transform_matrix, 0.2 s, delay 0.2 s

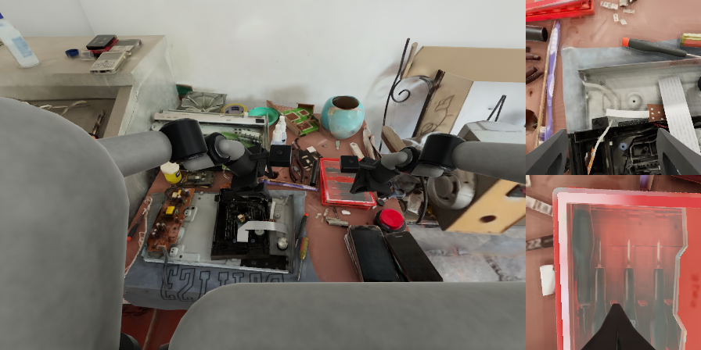R 492 -210 43, 16 36 -92, 99 -11 13, 0. L 441 41 126, 10 -56 -82, -97 13 -21, 59. Base. Camera 61 60 556, 69 -1 -72, -1 -100 1
right matrix: 0.053 0.985 0.163 0.492 0.928 -0.109 0.356 -0.210 0.368 0.133 -0.920 0.043; gripper: 0.000
left matrix: -0.220 -0.970 0.103 0.441 -0.821 0.127 -0.557 0.041 0.528 -0.207 -0.824 0.126; gripper: 0.059
base: 0.000 0.000 0.000

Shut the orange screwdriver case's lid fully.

right matrix: 0.049 0.985 0.167 0.492 0.928 -0.107 0.358 -0.210 0.370 0.137 -0.919 0.030
left matrix: -0.220 -0.970 0.103 0.441 -0.821 0.127 -0.557 0.041 0.527 -0.207 -0.824 0.127; gripper: 0.060
base: 0.000 0.000 -0.001
